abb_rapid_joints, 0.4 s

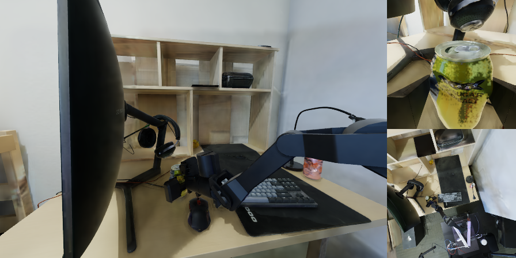R joints 36 143 87 42 0 0, 526 381 72, 79 57 -25, 59 -81 0, 65. Camera 77 381 343, 98 -14 -16, -14 -99 0
MoveAbsJ [36.0,142.9,86.8,41.6,0.2,-0.2], vmax, fine, tool0;
g_MoveTo 65.3;

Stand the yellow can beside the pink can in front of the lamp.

MoveAbsJ [35.5,135.3,83.0,37.7,0.1,-0.3], vmax, fine, tool0;
g_MoveTo 60.8;
